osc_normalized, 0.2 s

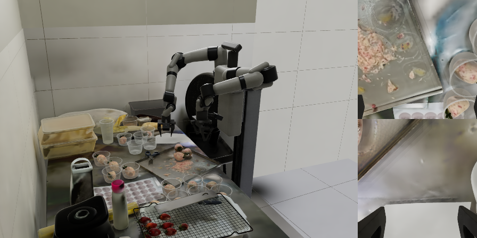R 364 -106 88, 1 -2 -100, 95 -32 1, 58. L 310 289 233, 1 0 -100, 0 100 0, 89. Camera 941 1622 858, -34 -88 -34, -93 36 0

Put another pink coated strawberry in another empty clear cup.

[-0.214, 0.336, -0.005, 0.008, 0.004, 0.147, -0.29, 0.000, 0.000, 0.000, 0.000, 0.000, 0.000, -0.98]
